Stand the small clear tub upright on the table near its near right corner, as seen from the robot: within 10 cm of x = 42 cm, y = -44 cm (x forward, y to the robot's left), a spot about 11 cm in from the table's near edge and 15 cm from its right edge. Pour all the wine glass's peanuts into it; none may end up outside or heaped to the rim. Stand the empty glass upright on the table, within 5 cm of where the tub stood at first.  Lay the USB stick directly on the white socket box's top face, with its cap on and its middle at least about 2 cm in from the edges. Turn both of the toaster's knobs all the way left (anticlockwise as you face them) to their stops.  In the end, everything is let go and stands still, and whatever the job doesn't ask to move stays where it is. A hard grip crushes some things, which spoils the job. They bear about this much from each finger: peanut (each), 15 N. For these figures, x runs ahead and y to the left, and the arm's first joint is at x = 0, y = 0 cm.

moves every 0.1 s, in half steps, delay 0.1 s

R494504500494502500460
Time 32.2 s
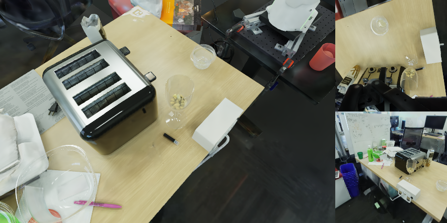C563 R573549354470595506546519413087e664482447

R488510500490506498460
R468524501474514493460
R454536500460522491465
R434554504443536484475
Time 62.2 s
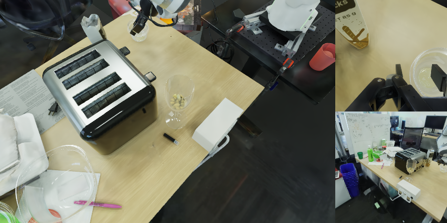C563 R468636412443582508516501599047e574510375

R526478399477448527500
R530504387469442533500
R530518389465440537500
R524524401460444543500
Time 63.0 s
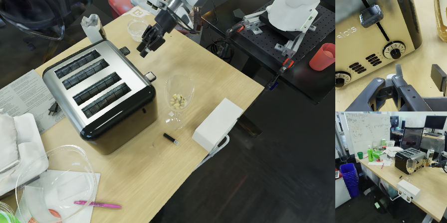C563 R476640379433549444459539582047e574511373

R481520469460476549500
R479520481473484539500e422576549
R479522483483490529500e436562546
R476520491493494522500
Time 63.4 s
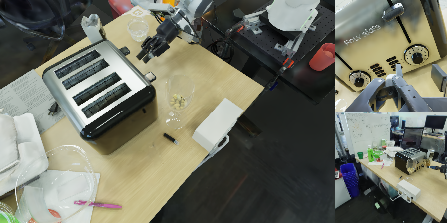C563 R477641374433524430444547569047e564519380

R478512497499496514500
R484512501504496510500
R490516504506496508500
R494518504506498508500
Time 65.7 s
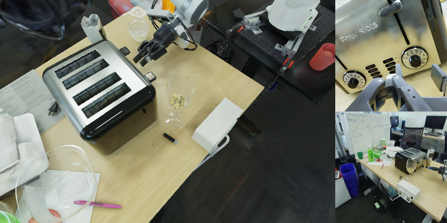C563 R474643373433519428440543568047e559524383

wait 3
R496502498
R488504496
R477508485e487496524
R465514477e483500531
R457516470
R455514470
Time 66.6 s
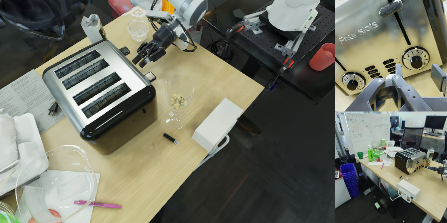C563 R472644371432519429441544568047e559524384

R459514474
R465516477e476500541
R471516483e476500547
R474514489
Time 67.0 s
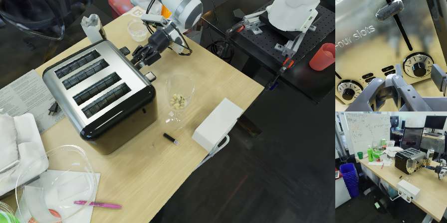C563 R468645367432519429441544568047e558524385

R480508495
R484504497
R490506496
R492506494
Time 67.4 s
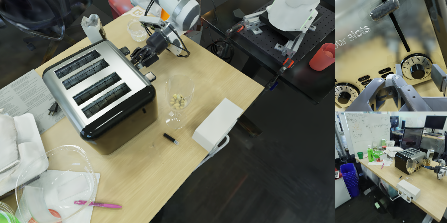C563 R466645367432518429441544568047e556525388

R492506496
R492504498
R494500502
hold
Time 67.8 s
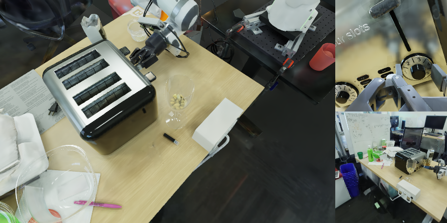C563 R465646366433519429440543568047e555525390

hold
R502502498
R502502496
hold
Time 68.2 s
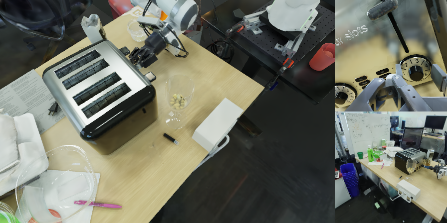C563 R465646367433519429440543568047e555524391

hold
hold
hold
R500500500500500498460
R502500500500500498460
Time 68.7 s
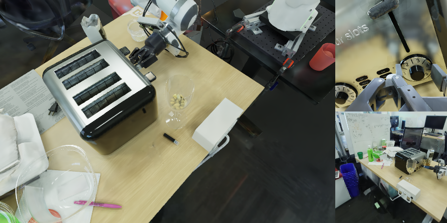C563 R465646366433519429440543568044e555524391

R500500500500500498460
R500500500500500500466
R502500498500500500476
R502498496500500500478
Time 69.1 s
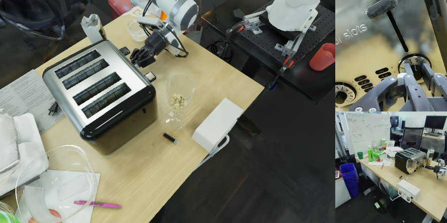C563 R465646367432519429440543568021e555524390

R502498496500500500478
R502498496500500500478
R502498496
R502498496
R502498496
R502498496
R502498498517496515490
R502498498535492529490
R502498498554486546490
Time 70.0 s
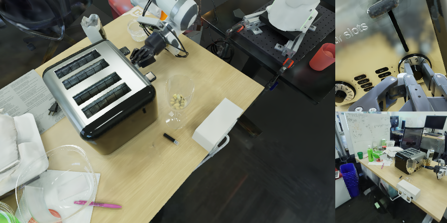C563 R465646367432521429438536570021e556524389

R502498498566482558490e513488486
R502498498576476567490e510488490
R502498500581472571490
R502500500585470575490
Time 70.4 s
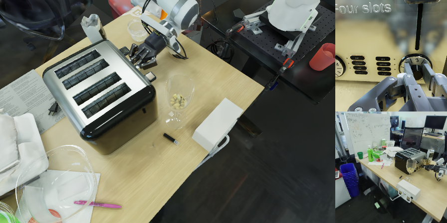C563 R465646367432525431427490568022e559523385

R502500502587468577490e515494481
R502500502587466577490e513496482
R500500502585464577490
R500500502581466575490
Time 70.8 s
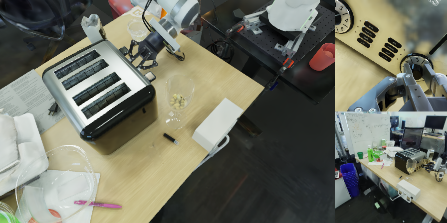C563 R466645366433529432432438540023e561522381

R500502504579466571490e511502482
R500508506572468565490e506502488
R500510506566470560490
R500510506547480542490
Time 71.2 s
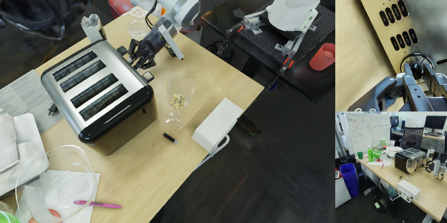C563 R466645366434532432455411503024e563522379

R500508506529488525490e498504500
R500508506516494513490e496506504
R500508506508496508490
R500508508506498504490
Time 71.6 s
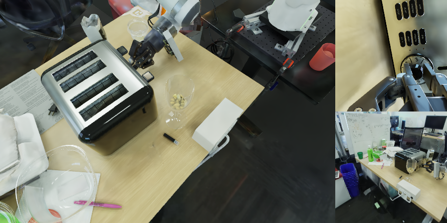C563 R466645366434533433463407491024e564522378

R500508508
R500508508
R500508506
R498508506
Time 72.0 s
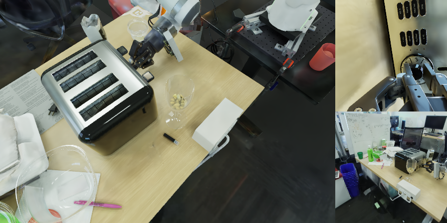C563 R466645366434533433465407489024e564522378

R498508506
R498508506
R498508506500500500520
R498506506500500500520
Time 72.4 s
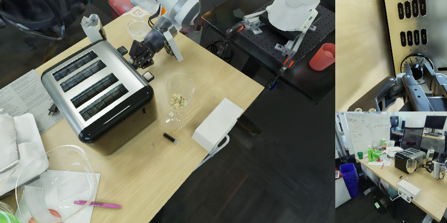C563 R466645366434533433465407489024e563522378

R498506506500500498520
R498502502498500500513
R496496498
R496496494
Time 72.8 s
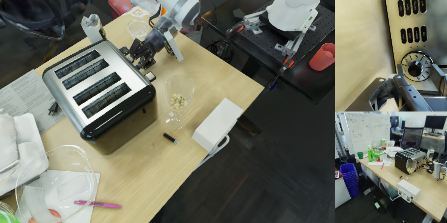C563 R466646368434534433464407489044e563522379

R496494494
R496496494
R498496498
R500498498
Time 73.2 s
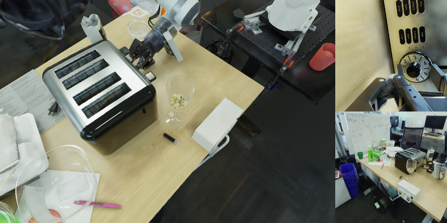C563 R465646367434533433465407489044e563522379

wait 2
R502500500475510477500
R502500500450522454500
R500498500423534429500
R498492502405540414500e458470597
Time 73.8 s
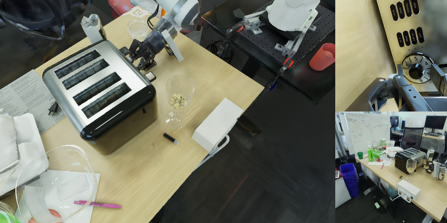C563 R466648366434532432449414509044e560522383

R496484504391544404500e456468612
R492478506386546398500
R492480508384544396500
R494484502386540394500
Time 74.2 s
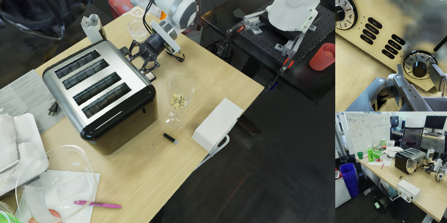C563 R465647367433525430426467559044e554521396

R500490496394534402500
R502492494399528408500e481500573
R504496494432518437500e488500552
R504498496461510463500
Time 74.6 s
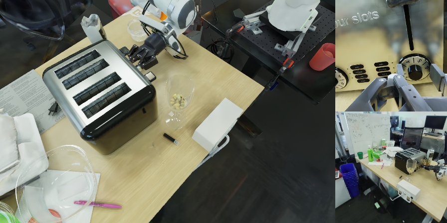C563 R465645367432519429436532570044e551521406

R504502498483504479500
R506504494491500486500
R508506492494498490500
R508506492498498492500
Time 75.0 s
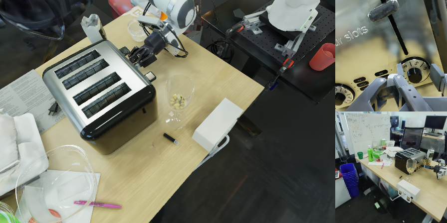C563 R464645367432518429440541568044e550521410

R506506496
R504506498
R504506498
R502504498
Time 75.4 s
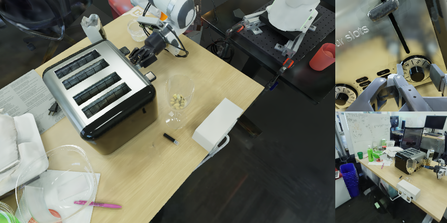C563 R465645367433518429440543568044e550521410

hold
hold
hold
hold
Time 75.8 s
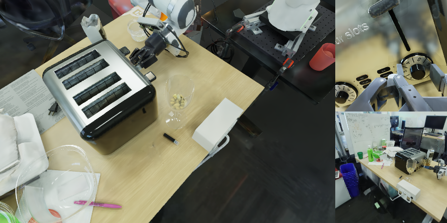C563 R465646366433519428440543568044e550521410

R498498502
R500498504
R500498504
hold
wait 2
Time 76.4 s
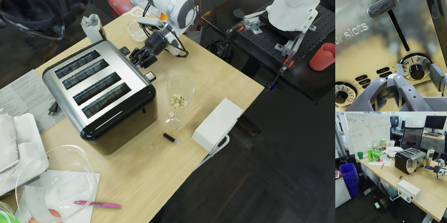C563 R465646367433520429440543568044e550521409

hold
hold
R502498500498502500460
R502498500498502500460
R502498500498502500460
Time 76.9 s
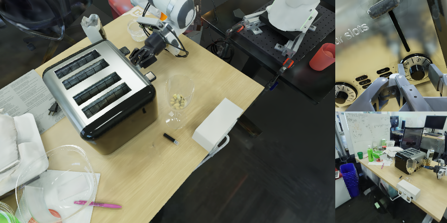C563 R465646366433520428440543568030e550521409

R502498500498502500469
R502498496498500500478
R502498496498500500478
R502498496498500500478
R502498496
R502498496
R502498496
R502498496
R504498498517496517490
R504498498535492531490
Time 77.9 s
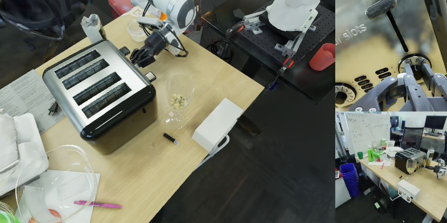C563 R465646367433520429440542568021e551520409

R504498498556484548490
R504498498570480559490
R504498498582474569490
R504498500589472573490
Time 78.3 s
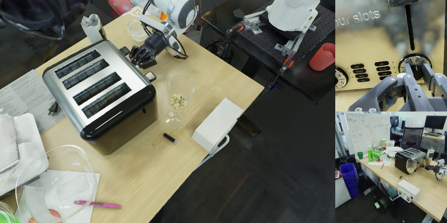C563 R465646367432522430430507571022e552520404

R502498500593468577490
R502498500595468580490
R502498500595466580490e519486461
R500500502593466579490e519488465
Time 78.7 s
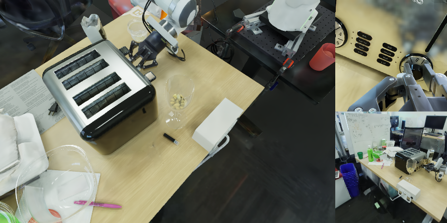C563 R466645366432526431429452551023e555518397

R500502502591464575490
R500504504587466571490
R500508504582468565490
R500510506576470561490
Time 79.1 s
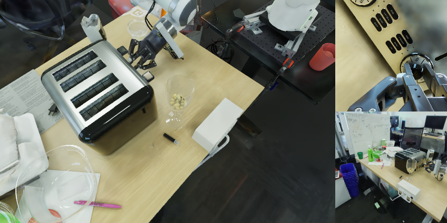C563 R466645366433529431448416515023e557517393

R500510506556478546490e509500484
R498510506537486529490e502500496
R498510506523490519490
R496508506518494513490
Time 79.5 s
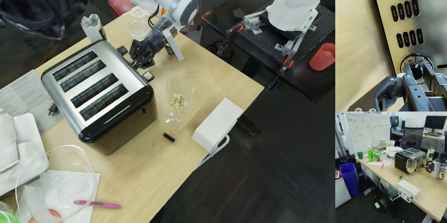C563 R466645366434531432461408496023e558517390

R496508506516494511490
R496508506514496509490
R496508506512496506490
R496508504510498504490
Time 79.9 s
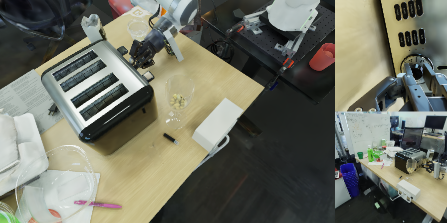C563 R466645366434531432464407492023e558517390

R496506504506498502490
R496506504
R496504504
R496504504
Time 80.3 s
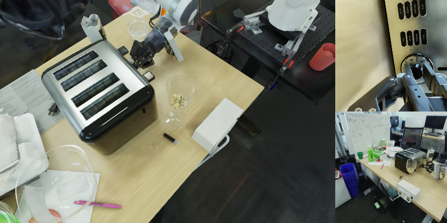C563 R466645366434532432466407489023e558517390

R494504504
R494502502
R494502502
R494502502
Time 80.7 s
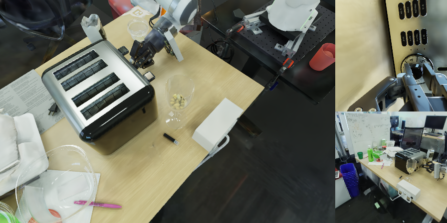C563 R466646366434532432466407488023e558517390

R494502502
R494502502500502498524
R494502502500502498524
R494502502498502498524
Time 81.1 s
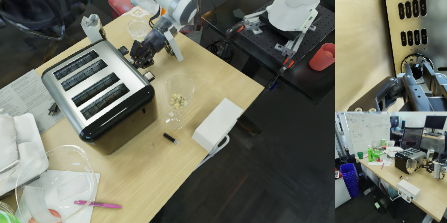C563 R466646367434534433465407487030e558517390

R496498500496502500517
R500498498494502500508
hold
hold
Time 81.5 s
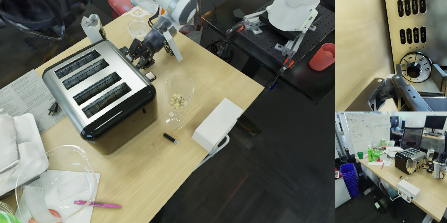C563 R466646367434534433465407487047e558517390

hold
hold
hold
hold
